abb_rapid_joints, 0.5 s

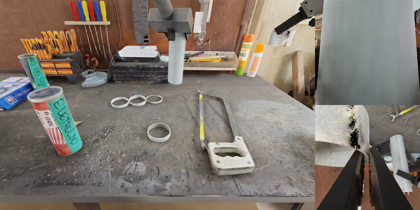R joints 66 72 -121 -71 63 -69 -72, 654 -431 293, 56 43 -70, -62 79 -1, 4. L joints -63 87 69 -55 1 -29 -12, 800 -94 254, 79 -34 -51, 39 92 0, 75. Torso joints 0. Base. Head 0 32. Camera 76 -2 342, 85 0 -53, 0 -100 0
T_ROB_R: MoveAbsJ [65.5,72.2,-120.5,-71.5,63.0,-69.4,-71.5], vmax, fine, tool0;
T_ROB_R: g_MoveTo 4.2;
T_ROB_L: MoveAbsJ [-63.2,86.7,69.5,-55.4,1.2,-29.4,-12.4], vmax, fine, tool0;
T_ROB_L: g_MoveTo 74.7;
Set_torso [0.2];
Set_base [0.0,0.0,0.0];
Set_head [0.0,31.5];

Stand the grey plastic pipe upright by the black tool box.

T_ROB_R: g_MoveTo 0.0;
T_ROB_L: MoveAbsJ [-63.0,87.3,69.5,-59.2,1.6,-25.3,-13.3], vmax, fine, tool0;
T_ROB_L: g_MoveTo 60.2;
Set_head [0.0,31.4];
